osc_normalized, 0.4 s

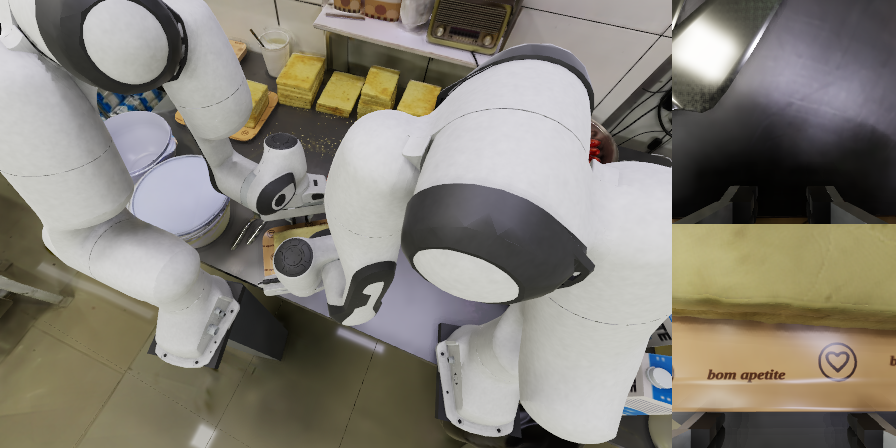R 87 86 32, 12 3 -99, 34 -94 1, 69. L 270 152 37, -12 -5 -99, 34 -94 1, 28. Camera -124 -42 802, 46 10 -88, 19 -98 -2

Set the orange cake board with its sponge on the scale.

[0.184, -0.097, 0.109, 0.004, -0.004, 0.107, -0.84, 0.154, -0.034, 0.113, 0.006, -0.001, 0.111, 0.23]
